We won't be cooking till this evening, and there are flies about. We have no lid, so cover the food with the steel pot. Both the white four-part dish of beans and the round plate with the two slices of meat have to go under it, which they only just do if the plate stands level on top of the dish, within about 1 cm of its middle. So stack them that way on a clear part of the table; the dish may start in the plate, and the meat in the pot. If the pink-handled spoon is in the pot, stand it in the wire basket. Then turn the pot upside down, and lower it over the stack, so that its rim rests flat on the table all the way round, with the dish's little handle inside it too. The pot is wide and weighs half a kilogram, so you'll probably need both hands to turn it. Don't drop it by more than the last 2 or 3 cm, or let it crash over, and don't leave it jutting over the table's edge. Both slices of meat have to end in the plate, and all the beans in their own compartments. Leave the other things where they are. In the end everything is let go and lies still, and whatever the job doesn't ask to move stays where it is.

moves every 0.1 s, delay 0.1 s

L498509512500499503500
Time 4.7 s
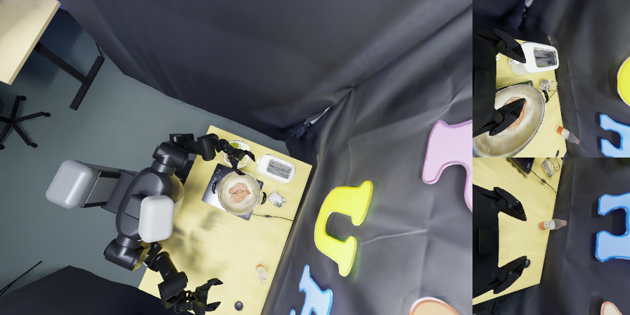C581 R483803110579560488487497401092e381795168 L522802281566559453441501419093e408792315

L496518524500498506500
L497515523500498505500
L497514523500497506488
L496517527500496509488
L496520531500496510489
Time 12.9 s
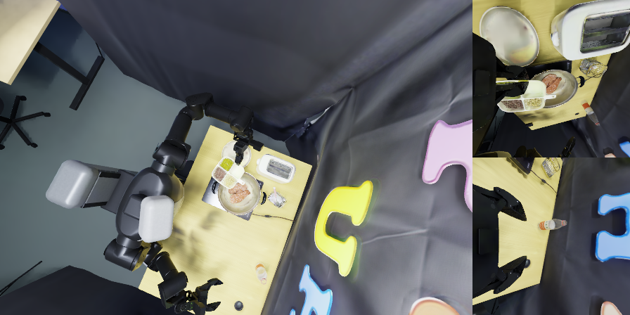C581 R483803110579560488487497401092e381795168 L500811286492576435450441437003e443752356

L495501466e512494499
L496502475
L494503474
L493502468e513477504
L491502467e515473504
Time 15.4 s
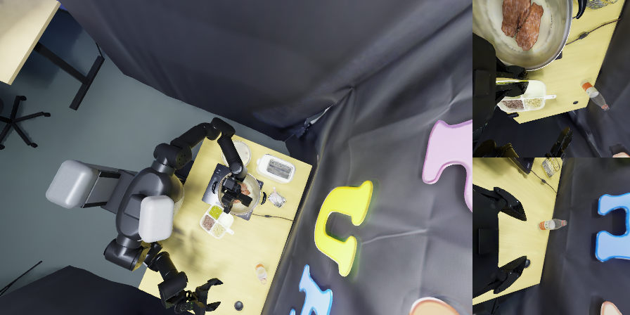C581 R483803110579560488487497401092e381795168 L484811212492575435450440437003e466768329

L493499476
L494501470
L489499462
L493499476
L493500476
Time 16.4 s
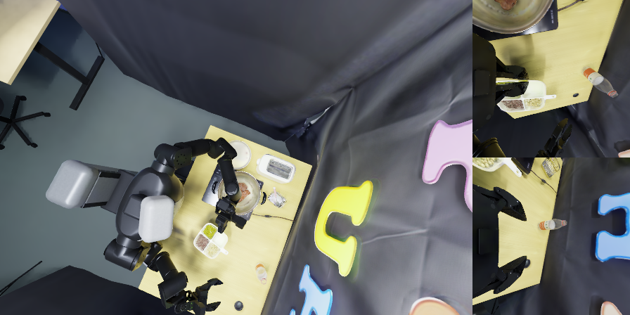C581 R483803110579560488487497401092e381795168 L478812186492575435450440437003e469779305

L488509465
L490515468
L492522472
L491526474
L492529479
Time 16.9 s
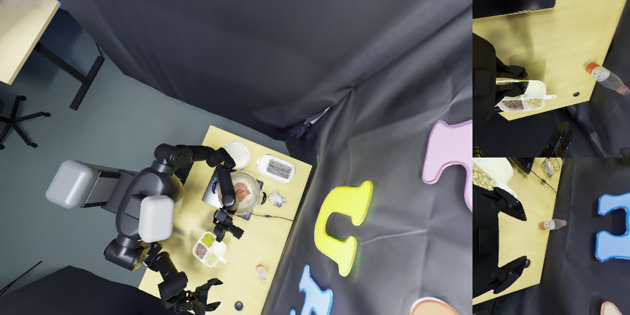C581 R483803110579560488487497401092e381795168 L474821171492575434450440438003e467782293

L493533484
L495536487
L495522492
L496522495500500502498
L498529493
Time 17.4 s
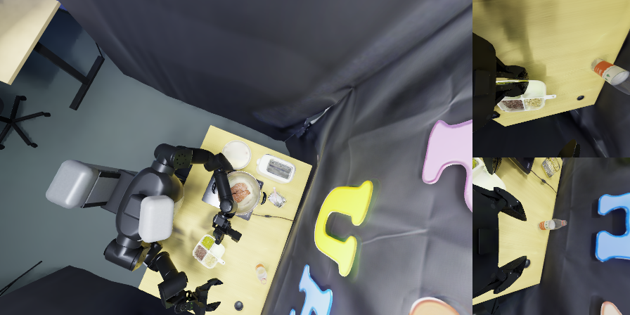C581 R483803110579560488487497401092e381795168 L472834165491574434450439439003e464785288

L497538495
L496523497
L497518498
L499519497e502498498
L498521498e503498498
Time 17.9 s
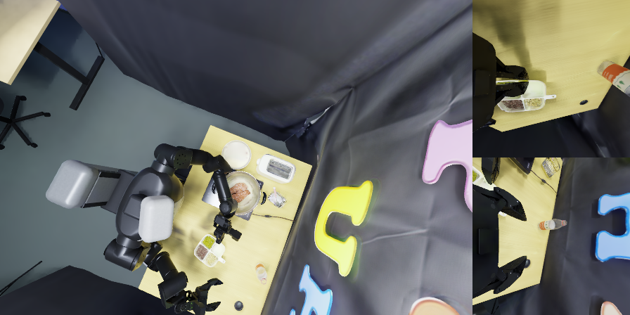C581 R483803110579560488487497401092e381795168 L471847164490574434451439438003e463785286

L499518500
L501513499
L500510498
L500507498
L500506498
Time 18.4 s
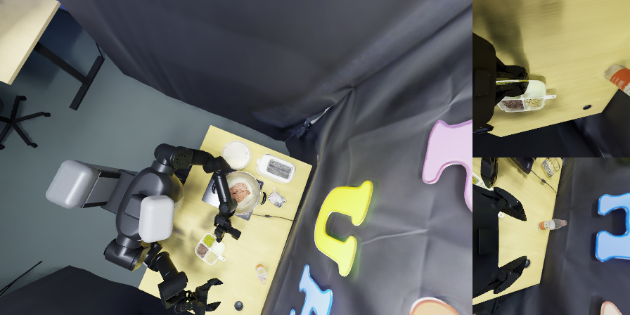C581 R483803110579560488487497401092e381795168 L472854164490575434451439438003e463785285

L499505498
L499505498
L499505498
L499505498e504497499
L499503498e505497499
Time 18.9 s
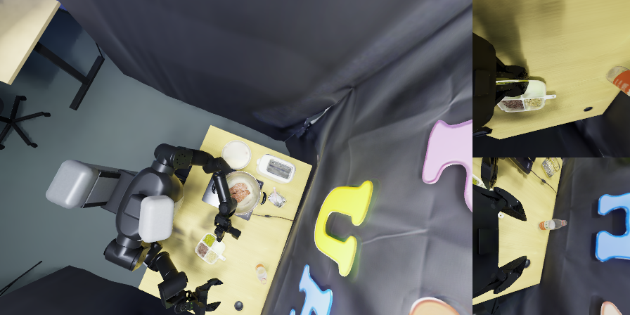C581 R483803110579560488487497401092e381795168 L471857163490574434451439438003e463785285

L500503500
L501502501
L501502501
L501502501
L501502501
L501502501
L500502501
L500502501
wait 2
L500501500500500499514
L500501500500500499514
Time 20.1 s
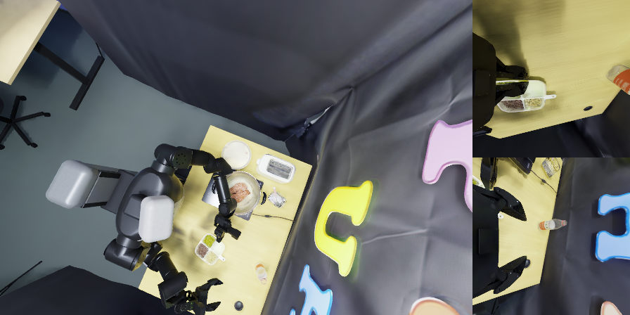C581 R483803110579560488487497401092e381795168 L472857163491574434450439438004e464784284

L499501501500500500511
hold
hold
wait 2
L502495502
L504491504
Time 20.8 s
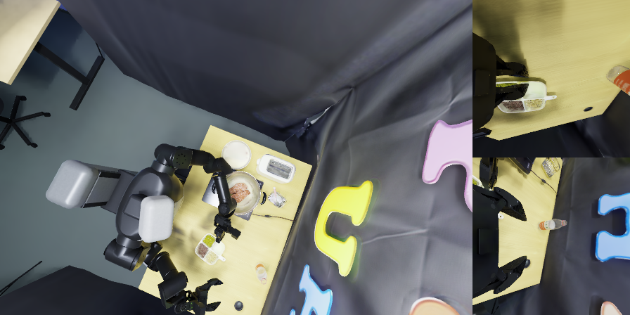C581 R483803110579560488487497401092e381795168 L471857164491574434450439438015e464784285

L508485507
L509481508
L509475507
L508472505
L506463504503497500500
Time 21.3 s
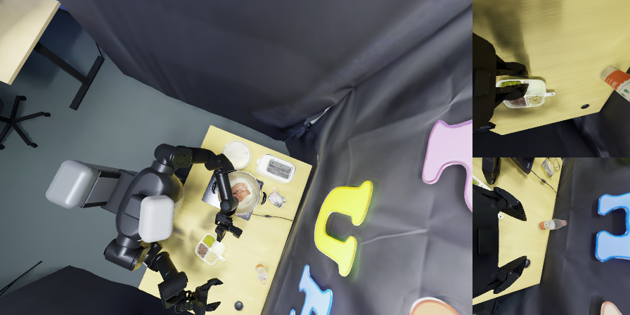C581 R483803110579560488487497401092e381795168 L474847167490575434451439438015e466783289

L505455504506494501500
L504446509507490502500
L506444518509487502500
L505451531510487503509
L507458539510487503509
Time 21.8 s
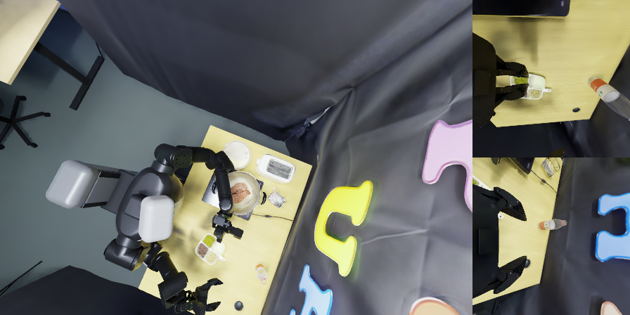C581 R483803110579560488487497401092e381795168 L476824177498585447466450420017e466783293

L508472540509489502513
L507482535506491502508
L506489535507492502505e510489524
L505493524505494501500e515485520
L506495525505495499506
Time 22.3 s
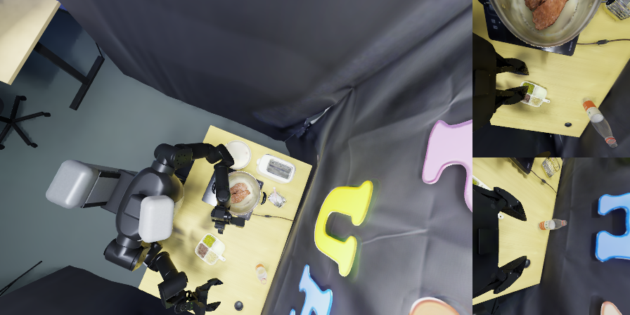C581 R483803110579560488487497401092e381795168 L479815195502591459483460410029e468780302

L504497531507494501506
L505497536508492502505
L506498526505495500500
L505501527505495500507
L504502533507493502506e512476523
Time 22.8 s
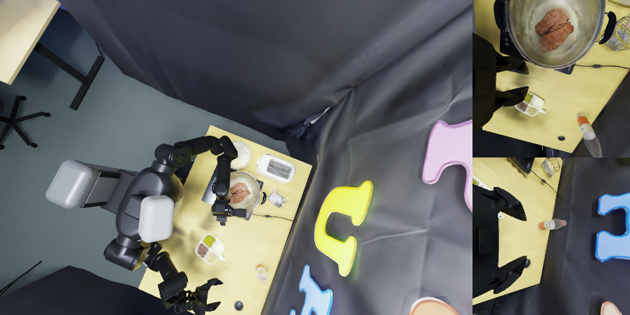C581 R483803110579560488487497401092e381795168 L481814209503595469494469405036e474772312

L506502537508492502505e514471525
L505501526506495500500
L504504526506495500507
L504506531507493501506
L506507537508492502505
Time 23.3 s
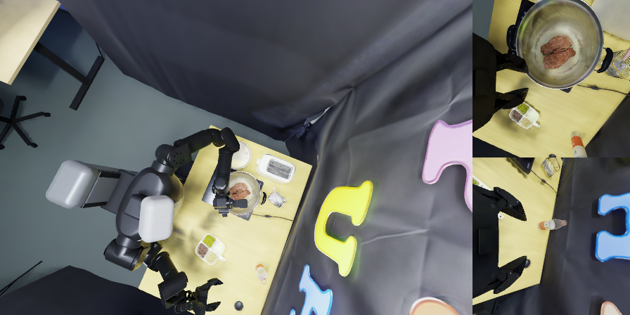C581 R483803110579560488487497401092e381795168 L483816225503598480507480402044e477763322

L504505526505495501500
L505510524505494501500
L504515528507493502500e501485513
L504518532508492502500e502482513
L505513523506494501500
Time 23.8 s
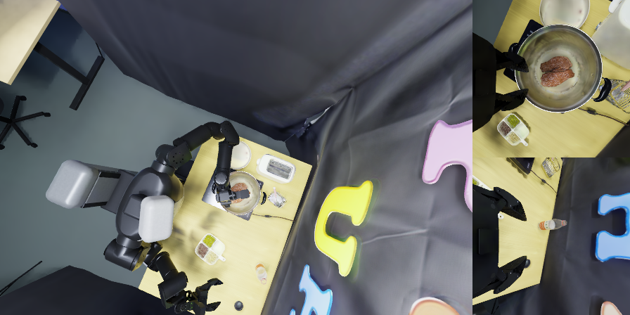C581 R483803110579560488487497401092e381795168 L485821239502600492520492402046e476757329

L501515513504496501500
L501517508503497501500
L500518508503497501500e504494499
L501515506502498500500e507491498
L502511506502499500500
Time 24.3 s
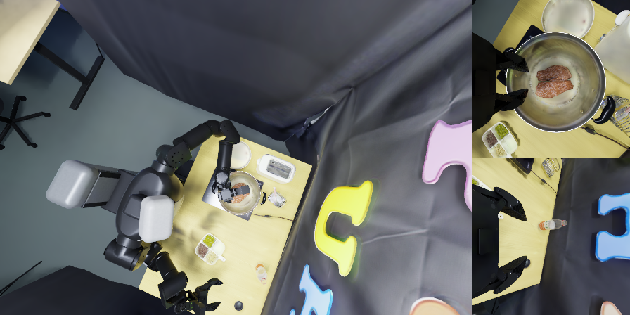C581 R483803110579560488487497401092e381795168 L485829244501600497525497403046e477754330

L501509505502498500500
L501507503
L500507502e506493497
L500506502501499501500e507491497
L502505504
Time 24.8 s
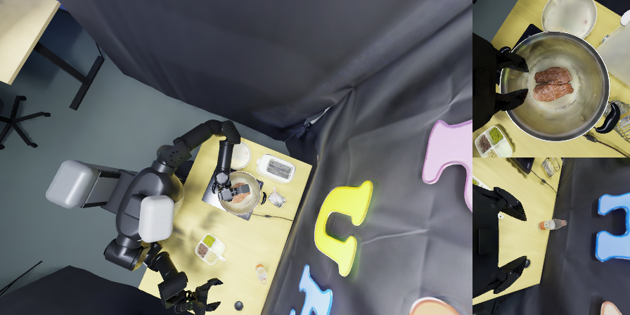C581 R483803110579560488487497401092e381795168 L485832245500600499527499404046e478752330

L502505502
L501505501501499500500
L501503501e505495497
Le505494497
hold
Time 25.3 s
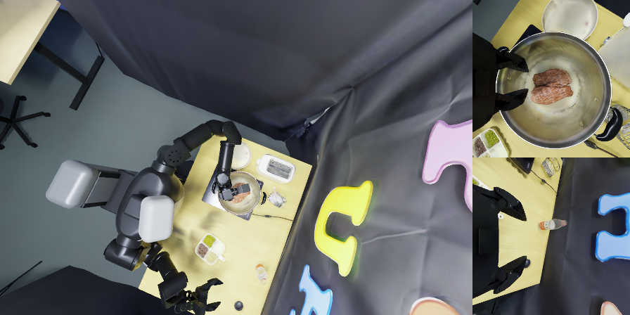C581 R483803110579560488487497401092e381795168 L486834246499600500529500404046e480751329

hold
hold
hold
L499506501501502500514
L497513503501504500514
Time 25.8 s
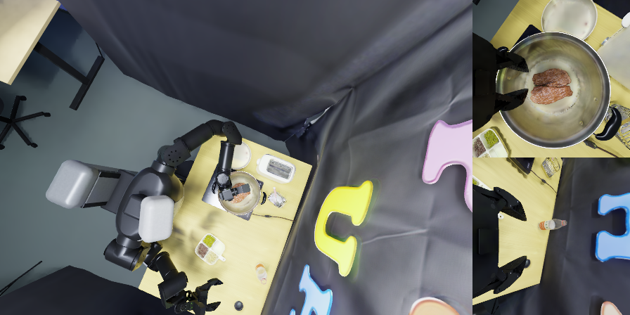C581 R483803110579560488487497401092e381795168 L486835246500600501528501404049e480750329

L496520503502505500511
L495525504502505501500
L496523503502505501500e504501493
L498519503502503500500e505499493
L500512501
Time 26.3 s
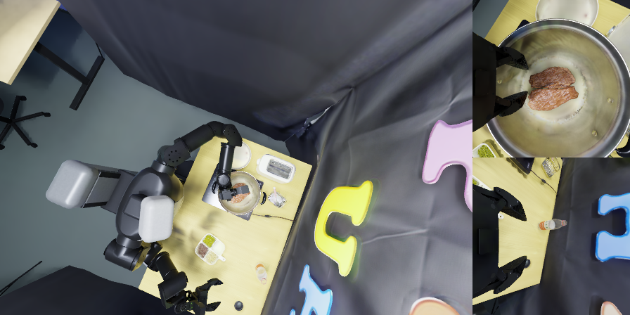C581 R483803110579560488487497401092e381795168 L484845248499600503520503402060e481752327

L500508501
L503505501
L504503501499499500500
L507502502499495500500
L510502504499493500500
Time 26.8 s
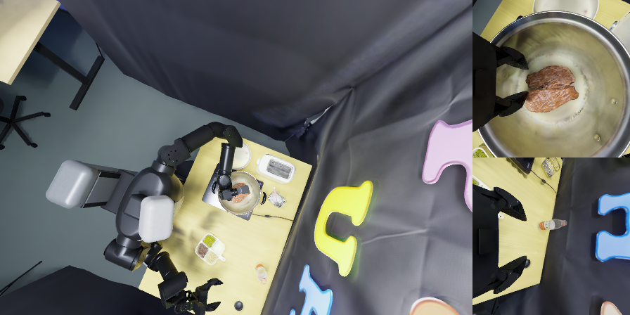C581 R483803110579560488487497401092e381795168 L485847248499600502523502403060e481751326

L511502504498493499500e501494504
L512501504498492499500e501494504
L509501505500494500500
L507501503501497500500
L505500502500498500460
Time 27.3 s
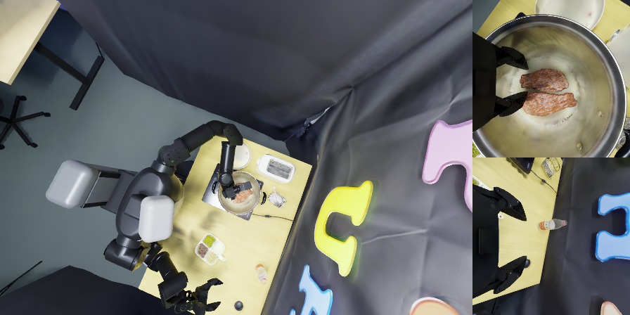C581 R483803110579560488487497401092e381795168 L490847249500600500532500405060e481750328

L503500501500499500460
L501500502501500500460
L500501502501500500462
L500501502500500500462
L500501502500500500462
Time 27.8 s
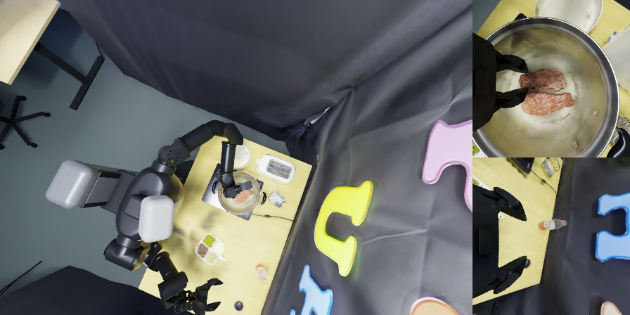C581 R483803110579560488487497401092e381795168 L490846249500600500533500406039e481749328

L500496501
L499490501
L500477500
L502466499
L504476498
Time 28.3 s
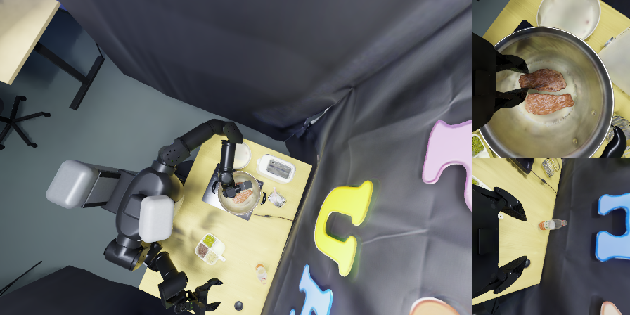C581 R483803110579560488487497401092e381795168 L489839250499600501533501406038e481747330

L503491498
hold
hold
L500485504
L500469507501501499490
L503461521500502497490
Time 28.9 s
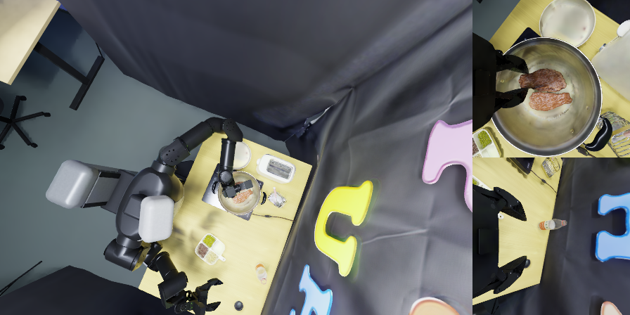C581 R483803110579560488487497401092e381795168 L489831252499600501532501405038e479743334

L501461534499502498490
L500473541500501498490
L501483537500501498490
L500489535500502498490
L502493522
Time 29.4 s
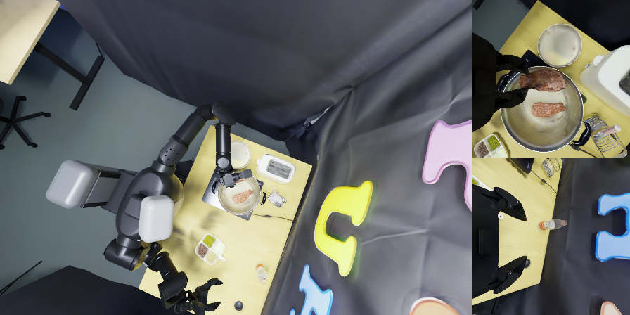C581 R483803110579560488487497401092e381795168 L488819269502600501529500404038e468732349

L501496523
L500497529500502499490
L500497538
L501497524
L501500525501500498490
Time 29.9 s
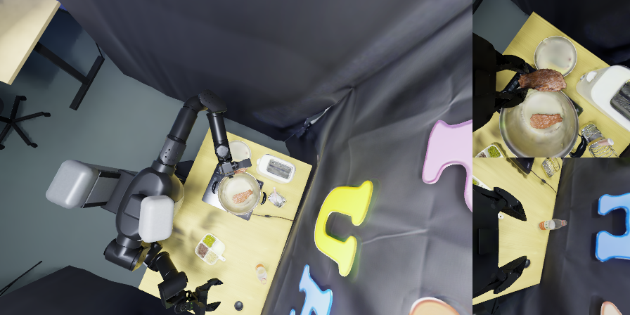C581 R483803110579560488487497401092e381795168 L488818283503600501528501404038e455725358

L500502530
L498504539501501499490
L499503526
L499508525
L499513529500502499490
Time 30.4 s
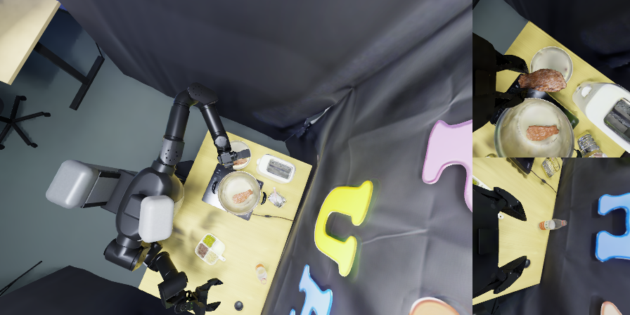C581 R483803110579560488487497401092e381795168 L487819295505600501525499403038e444720362

L498515538
L497510525
L498515520501500500490e497492500
L498523521e501493499
L498528528502502500490
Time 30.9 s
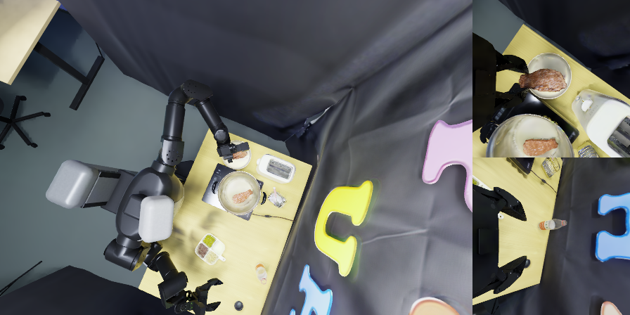C581 R483803110579560488487497401092e381795168 L487827308507600501523499403038e439716363

L498518519
L496521512
L499530510500501499490
L497537513
L495524509
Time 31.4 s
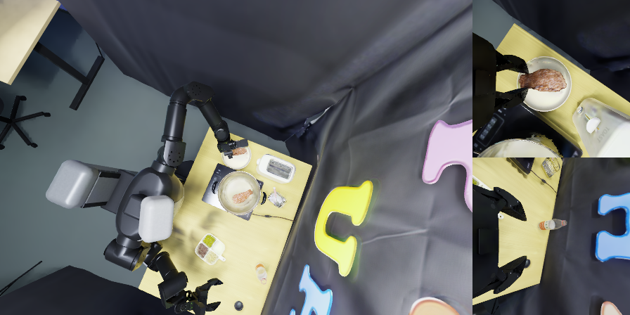C581 R483803110579560488487497401092e381795168 L487840315509600501521500402038e442718363

L497524506501502500490
L500531504
L496525503
L496519502
L500518501
